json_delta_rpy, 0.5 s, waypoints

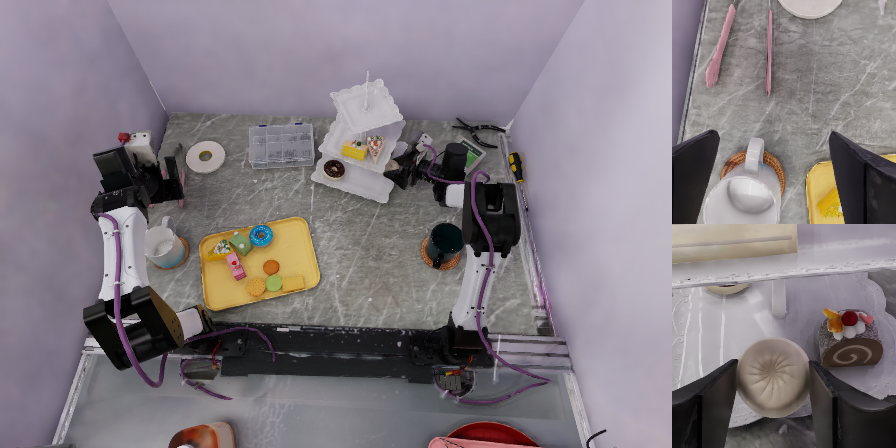R 504 -162 71, 46 87 -15, 89 -46 2, 53. L 326 423 193, 76 13 -64, 17 -99 0, 82. Camera -161 -13 972, 46 1 -89, 4 -100 1

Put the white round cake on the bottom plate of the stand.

{"right": {"position": {"x": 12.1, "y": 12.7, "z": -19.7}, "rotation": {"roll": 0.4, "pitch": 0.9, "yaw": -0.8}, "grip": 0.46}, "left": {"position": {"x": 0.0, "y": -0.1, "z": 0.1}, "rotation": {"roll": 0.0, "pitch": 0.0, "yaw": -0.1}}}
